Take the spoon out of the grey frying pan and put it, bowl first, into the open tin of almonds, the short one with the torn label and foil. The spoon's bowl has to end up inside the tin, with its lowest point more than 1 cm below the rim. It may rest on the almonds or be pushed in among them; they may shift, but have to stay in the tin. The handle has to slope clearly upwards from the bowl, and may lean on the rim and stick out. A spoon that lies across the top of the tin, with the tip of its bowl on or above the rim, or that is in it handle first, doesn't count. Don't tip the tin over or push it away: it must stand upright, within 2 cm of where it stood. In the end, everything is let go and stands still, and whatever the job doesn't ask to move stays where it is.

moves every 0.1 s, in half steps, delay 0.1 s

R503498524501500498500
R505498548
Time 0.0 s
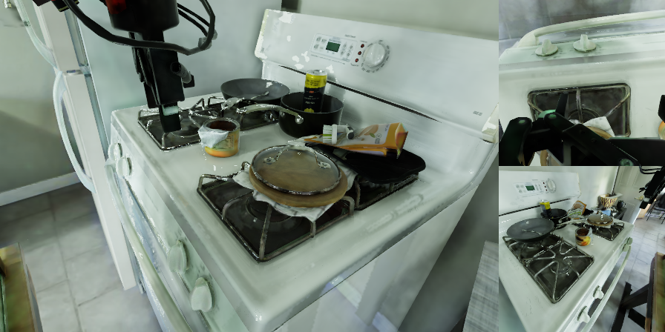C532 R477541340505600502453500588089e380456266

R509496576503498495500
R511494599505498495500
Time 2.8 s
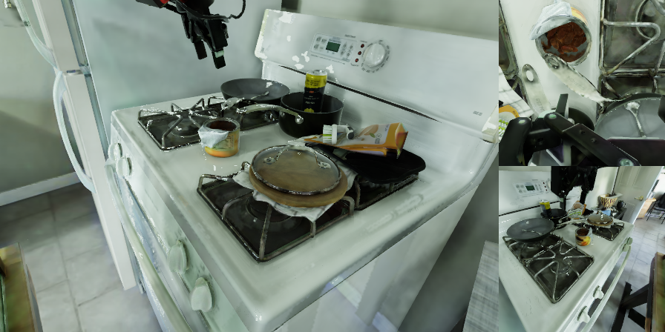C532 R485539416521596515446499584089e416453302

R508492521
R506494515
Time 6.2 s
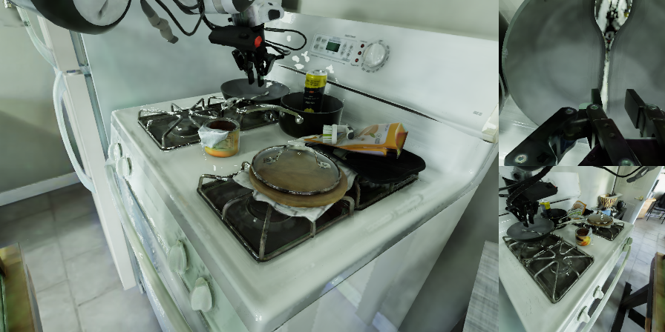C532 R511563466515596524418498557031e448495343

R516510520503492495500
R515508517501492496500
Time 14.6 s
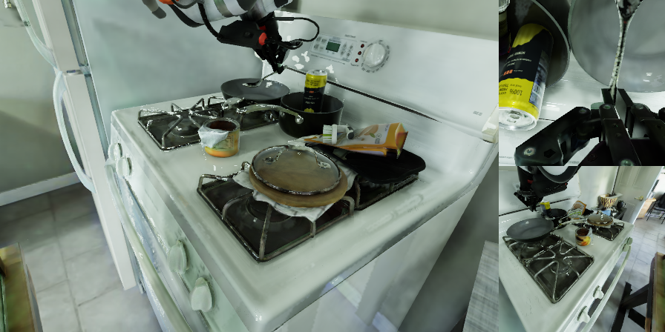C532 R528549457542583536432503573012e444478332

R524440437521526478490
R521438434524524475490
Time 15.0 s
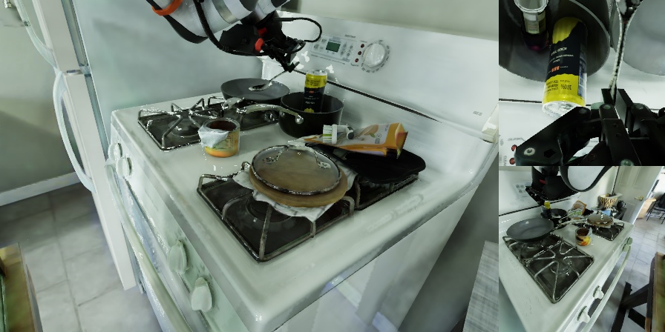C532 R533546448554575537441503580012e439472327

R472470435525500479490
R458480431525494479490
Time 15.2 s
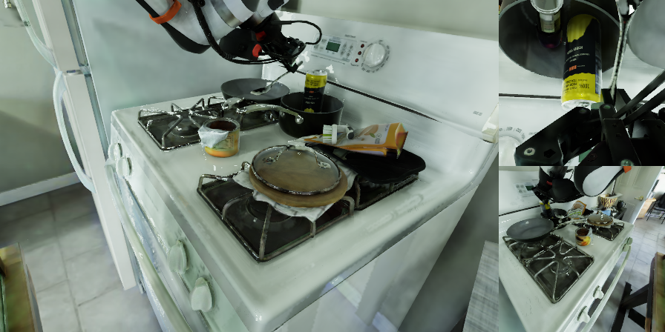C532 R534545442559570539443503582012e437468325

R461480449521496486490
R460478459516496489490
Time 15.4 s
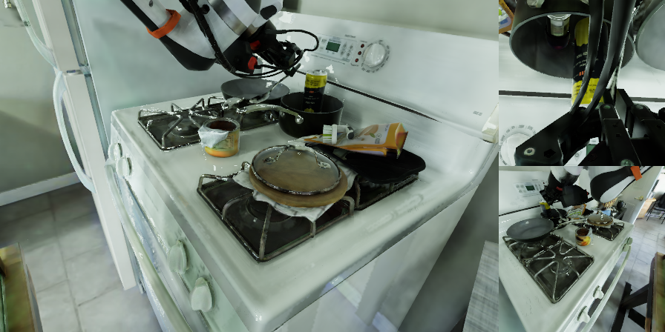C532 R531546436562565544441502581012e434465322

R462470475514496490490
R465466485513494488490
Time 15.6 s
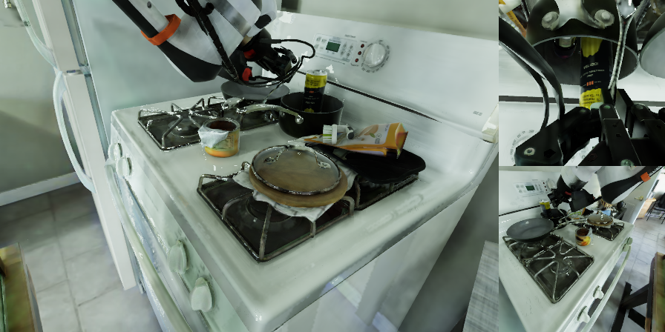C532 R529548431563563546440501580012e431463320

R471466491514496490490
R477462500512498490490
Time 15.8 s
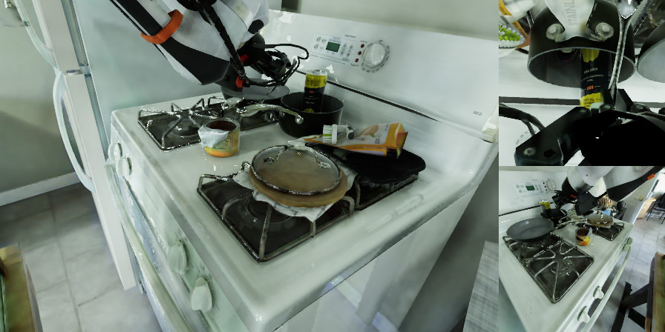C532 R525549428563561548439500579012e429462319

R483460507511498493490
R485456514509498493490
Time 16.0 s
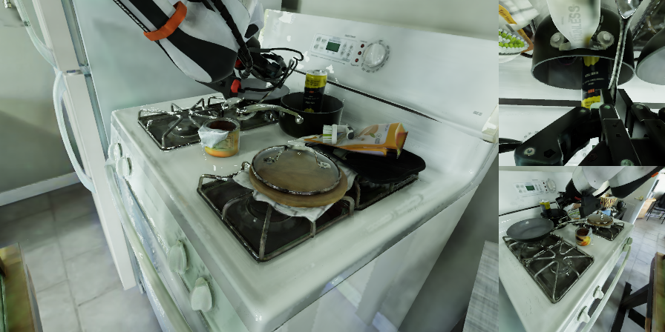C532 R523550425563560549439499579012e428461317

R488456516507500494490
R490456515506500492490
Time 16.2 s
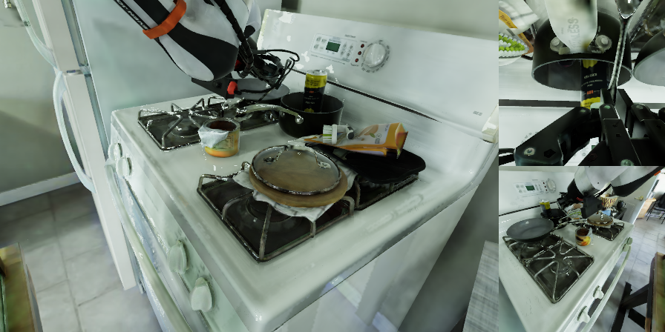C532 R521550424563560550439499579012e427460316

R492458515506500492490
R495456514506500492490
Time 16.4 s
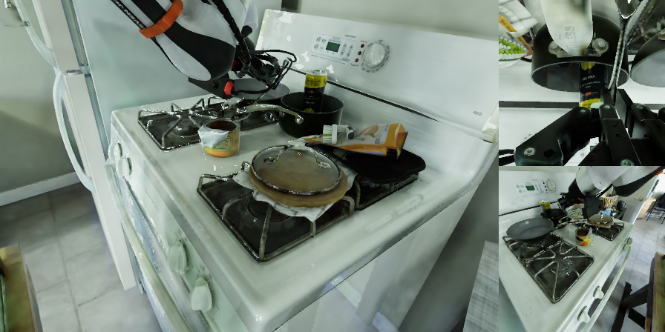C532 R520550424562560550438498579012e427460316

R503454518506502490490
R508454521506502490490
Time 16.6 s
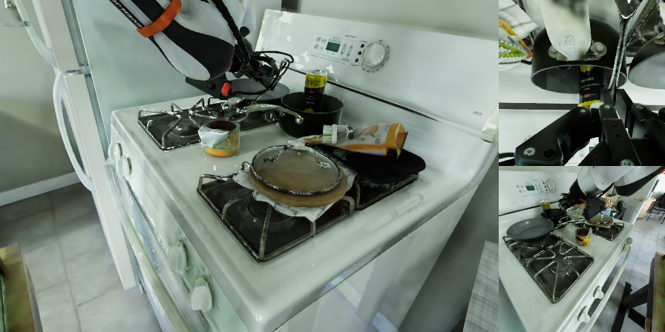C532 R519550423562561550438498578012e426459315

R511454524506502490490
R511454526506502490490
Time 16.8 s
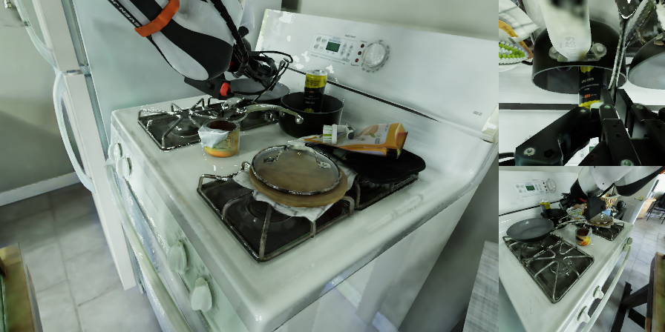C532 R518550423562561550438498579012e426459315

R513454525506502490490
R513454525506502490490
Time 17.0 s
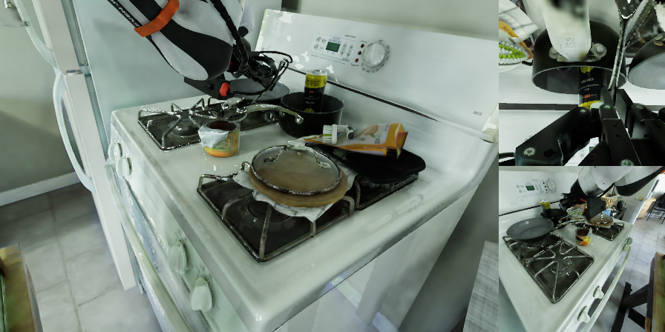C532 R519549423562560550438498579012e426459314

R511458526506500490490
R510470522504500493490
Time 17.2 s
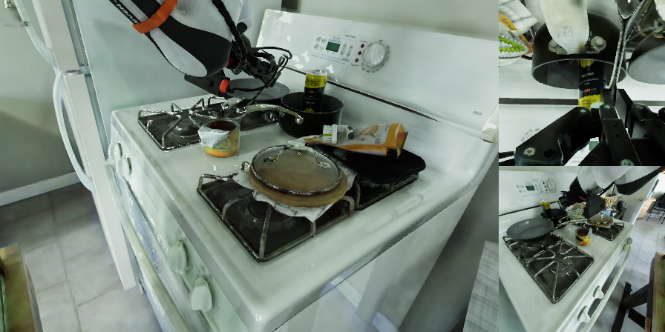C532 R519546424564558551439499579012e425459314

R510484514
R508498506
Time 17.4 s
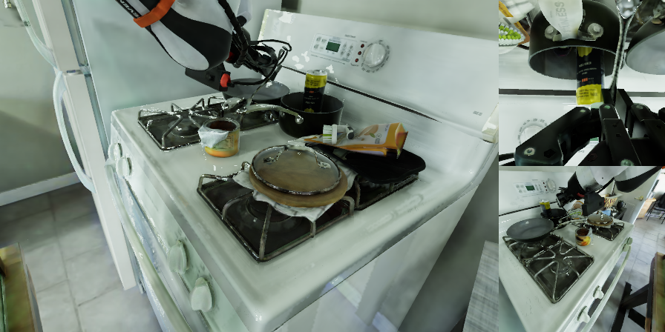C532 R519544425565557551439499579012e425459314

R505504503
R503506503
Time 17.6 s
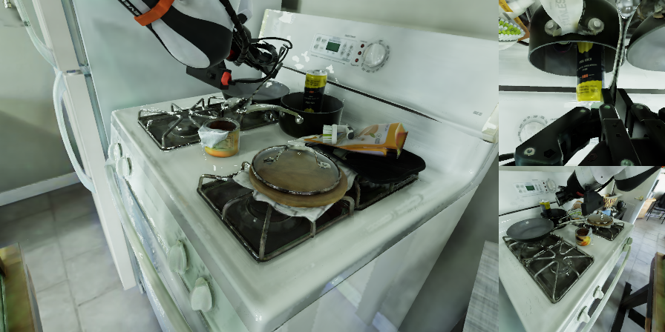C532 R520543425565556551439499579012e425459314

R501508504
R501508504
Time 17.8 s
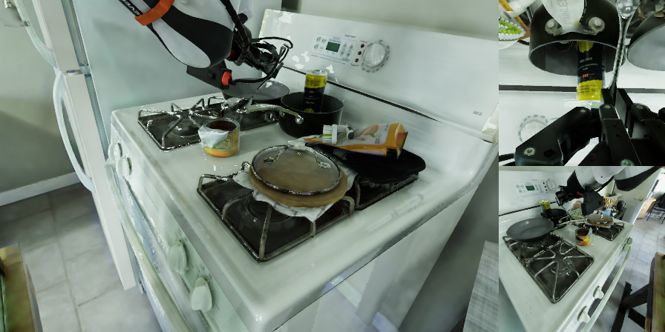C532 R520543425565556551439499579012e425459314

R501506502
R499504502
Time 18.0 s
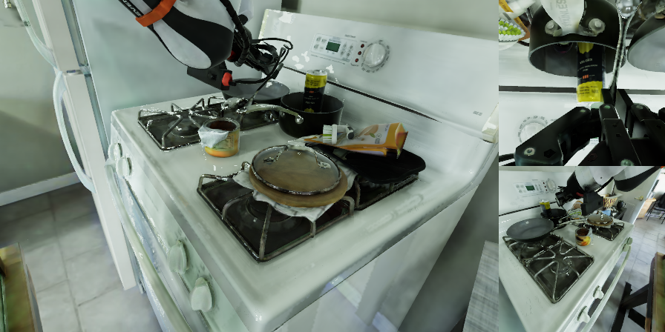C532 R520544426565556551439499579012e425459315

hold
hold
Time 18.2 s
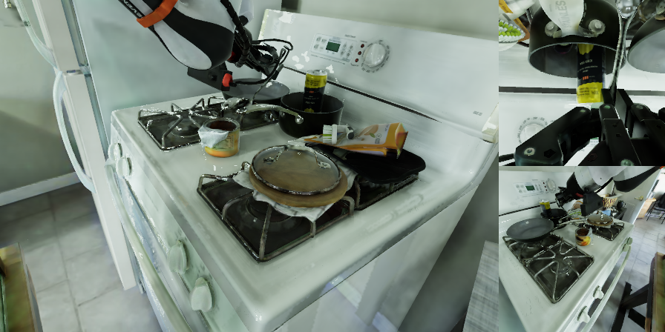C532 R520544426565556551439499579012e425459315

hold
R488502493
R477508485
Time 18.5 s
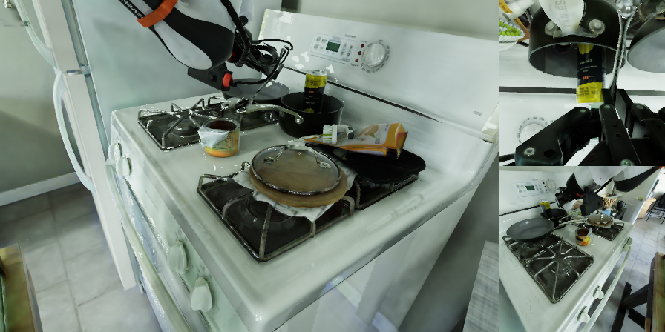C532 R520544426565556551439499579012e425459315

R467510478502498501490
R459512472
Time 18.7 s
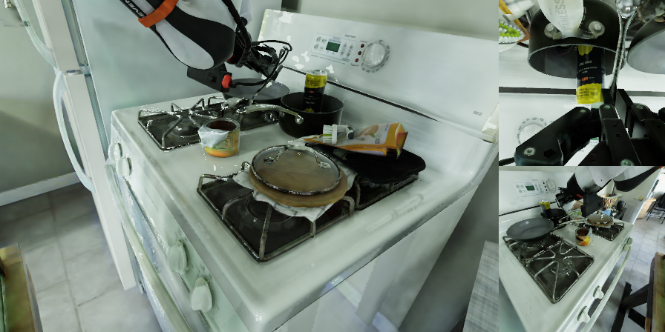C532 R519546426565556552438499579012e425459315

R454510467504500499490
R454506463505502496490
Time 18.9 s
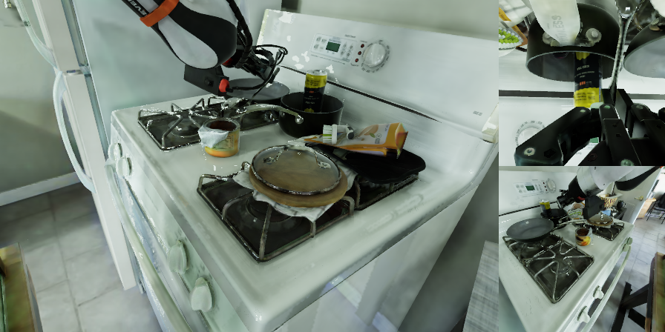C532 R517547425564556552437499578012e425459314

R456504460508502492490
R458504462508502492490
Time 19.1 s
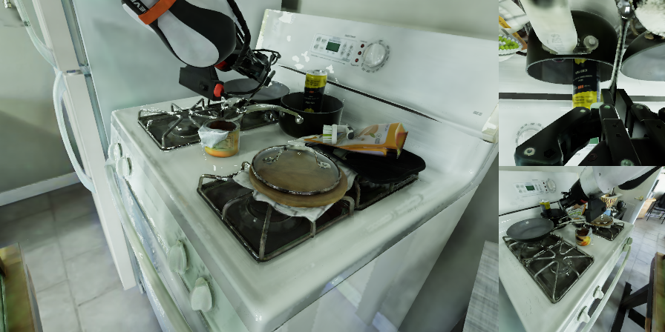C532 R515548423565555553437499578012e424458313

R466500466507502494490
R469500469507502494490
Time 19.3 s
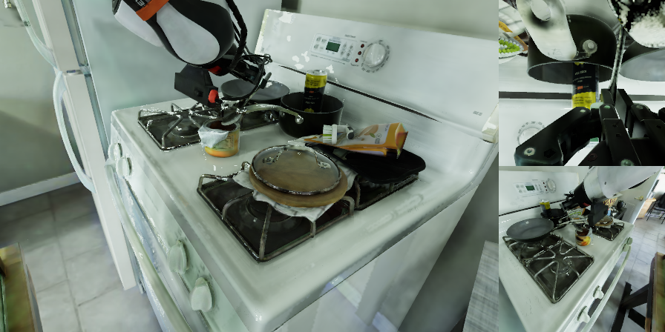C532 R513549422566553554437499578012e423457312

R473498470506502492490
R473500470508502492490
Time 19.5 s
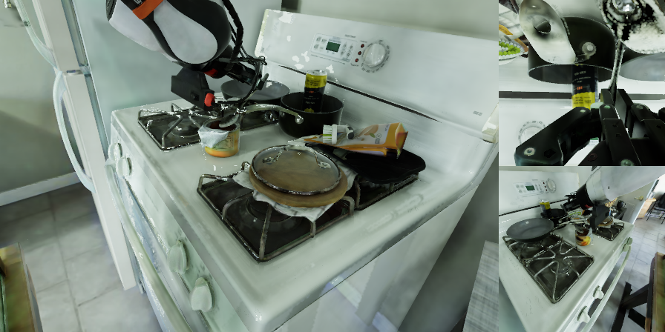C532 R511549421567550555437499578012e422456310

R476500473507502494490
R477500475507502494490
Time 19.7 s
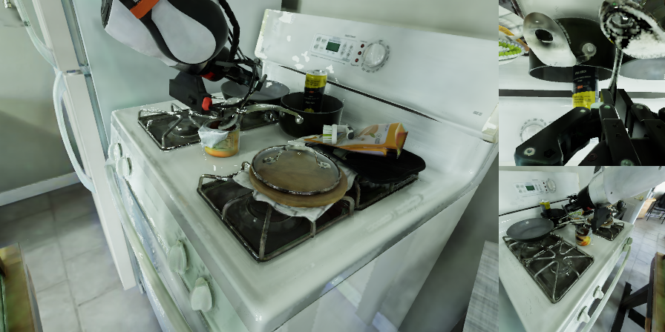C532 R511550420567549555437498578012e422456309

R477500475506502492490
R474500474506502492490
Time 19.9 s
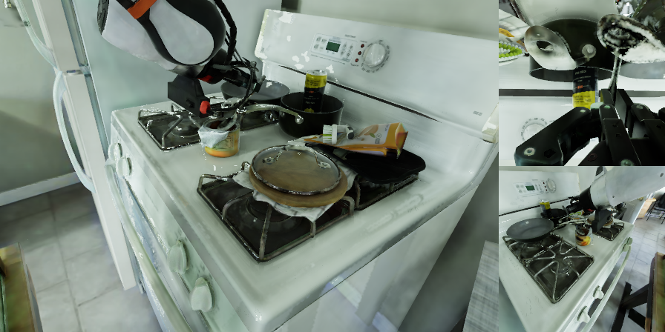C532 R510550419568547556437498578012e421456309

R477498475505502495490
R480496479
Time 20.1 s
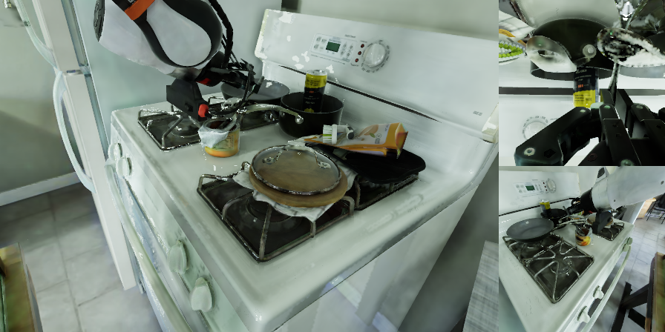C532 R509551419569545556438498578012e421455308

R483494482
R485494483
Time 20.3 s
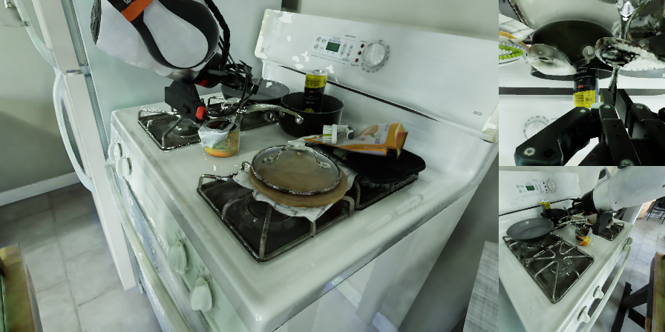C532 R509551418569545556438498578012e421455307

R485494483
R488496487
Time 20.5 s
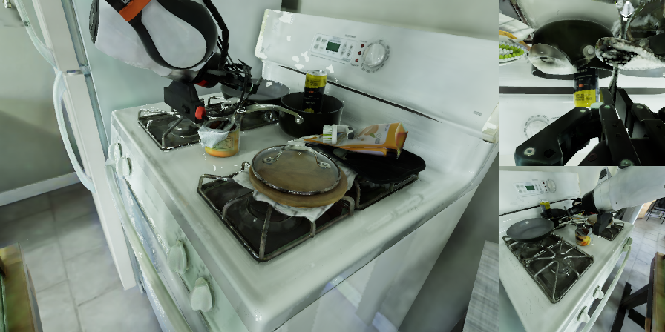C532 R508551418570544556438498578012e420455307

R491496490
R496498493
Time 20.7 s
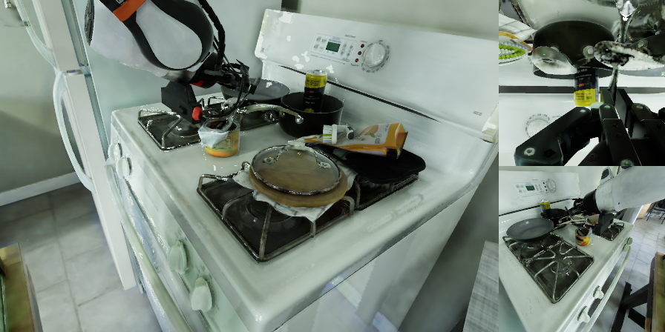C532 R507550417570544556438498578012e420454306

hold
hold
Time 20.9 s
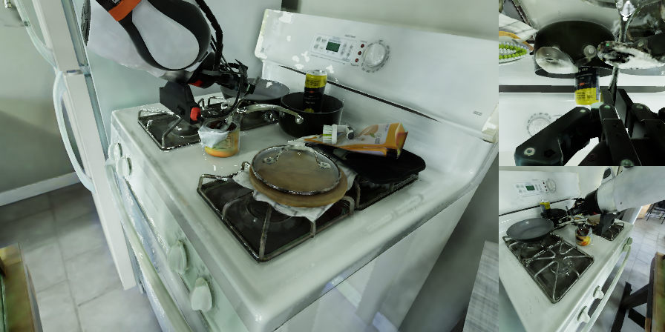C532 R507550416570544556438498579012e419454304

hold
R503502503
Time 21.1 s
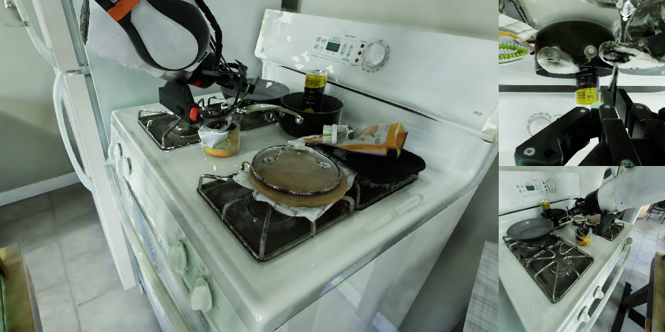C532 R506550416570544557438498578012e419454304

R503502503
R503502503
R503502503
R503502503
R503502503
R503502503
R503502503
R503502503
R503500503
R505500503
R504500501
hold
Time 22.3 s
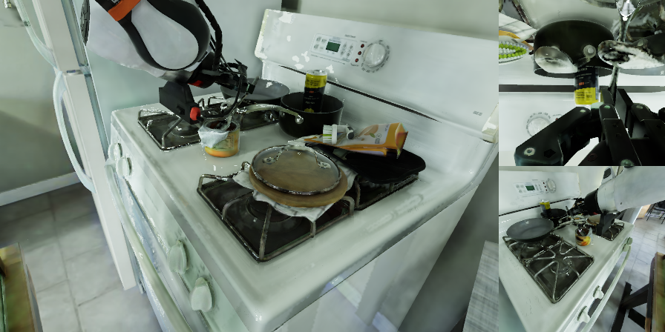C532 R507550416570543557438498578012e419454305

hold
hold
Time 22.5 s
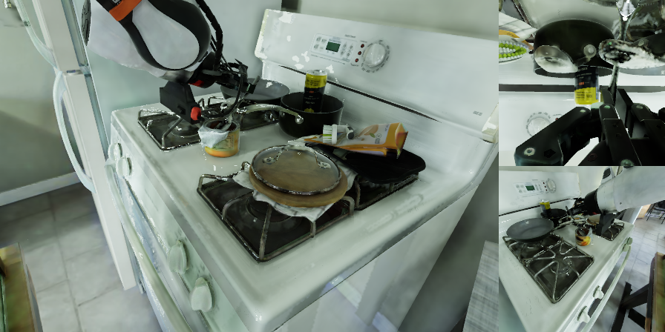C532 R507550416570544556438498579012e420454305

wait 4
R498500501500500500515
R498500501500500500515
